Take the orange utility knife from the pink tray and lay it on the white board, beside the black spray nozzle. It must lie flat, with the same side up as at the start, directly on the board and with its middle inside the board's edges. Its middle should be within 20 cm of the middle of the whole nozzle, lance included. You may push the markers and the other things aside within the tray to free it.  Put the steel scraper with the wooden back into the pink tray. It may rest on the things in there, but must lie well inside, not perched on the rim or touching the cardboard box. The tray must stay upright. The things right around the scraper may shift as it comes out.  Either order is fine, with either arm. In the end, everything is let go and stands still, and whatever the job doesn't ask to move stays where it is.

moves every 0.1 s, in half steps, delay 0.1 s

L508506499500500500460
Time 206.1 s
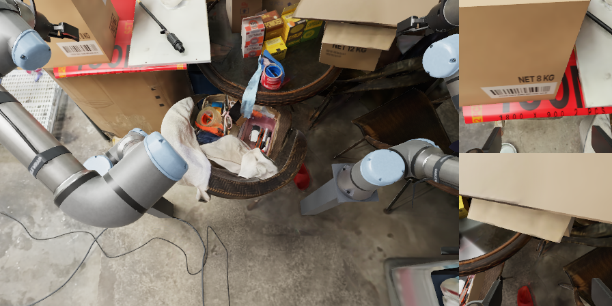C570 R637662405501589546600499501087 L367658400498587550600501502088

L518512498498502500460
L541526492498502500460
L559536490496504500490
L592558483494506499467
L619574480492508499482
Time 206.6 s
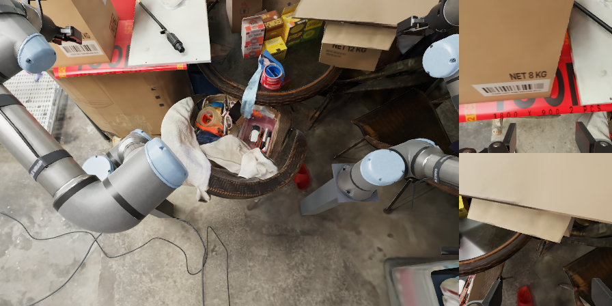C570 R637662405501589546600499501087 L372662399499587549600501500048

L645592475490510501495
L664602471488510501500
L676610468488512501500
L682614467488512501500
L685616465488512501500
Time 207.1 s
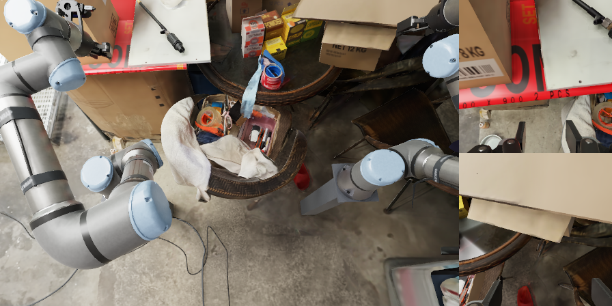C570 R637662405501589546600499501087 L395676396502590544600501495044

L687618465486512499500
L689620465486512499500
L689620465486512499500
L689620465486512501500
L689620463486512501500
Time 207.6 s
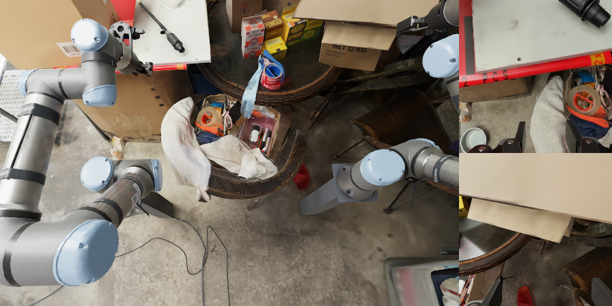C570 R637662405501589546600499501087 L424694391505593536599499488044

L691620464486512501500
L691620464488512501500
L691620464488512499500
L691620464488512499500
L689620463486512499500
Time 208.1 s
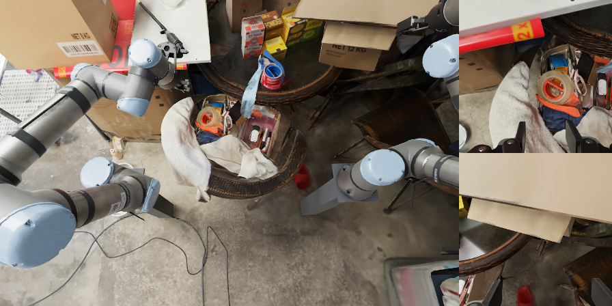C570 R637662405501589546600499501087 L452712386507595529598498482044

L689620463486512499500
L691618466486512501500
L691620466486512501500
L691620466488512501500
L689622465488512499500
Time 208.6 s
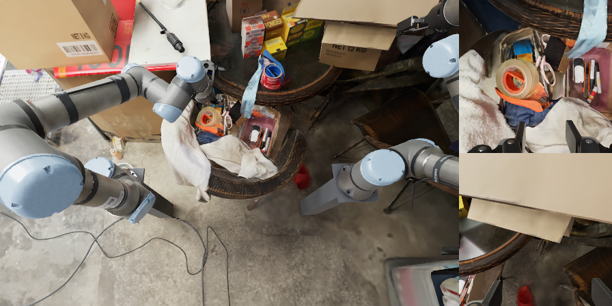C570 R637662405501589546600499501087 L481730381509597522597497476044

L684630469486512499500
L678638470486512499500
L665654475486512499500
L653666480486512499500
L634680486486510499500
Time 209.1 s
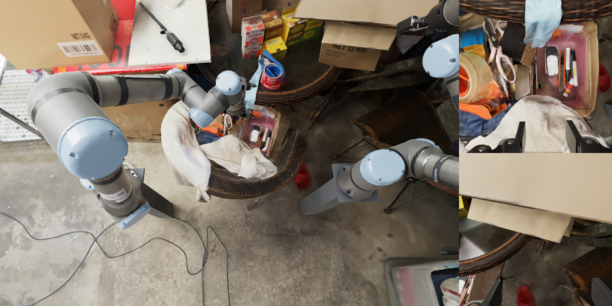C570 R637662405501589546600499501087 L507751377510598514595494470044

L617692492488506499500
L595702500488504499500
L576710506490502499500
L555716512490502499500
L541720514490502499500
